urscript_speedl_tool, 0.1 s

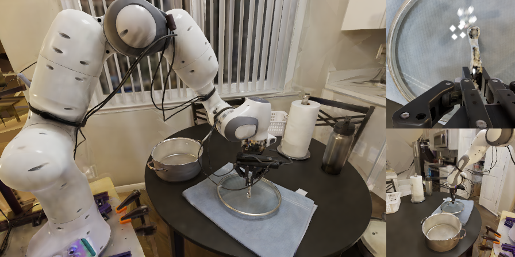R 205 533 603, 0 100 0, -98 0 22, 15. Camera 610, -1 43 90, 100 3 0

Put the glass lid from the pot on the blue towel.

speedl(in_tool([0.000, 0.000, 0.000, 0.00, 0.00, 0.00]), a=5)
rq_move(254)
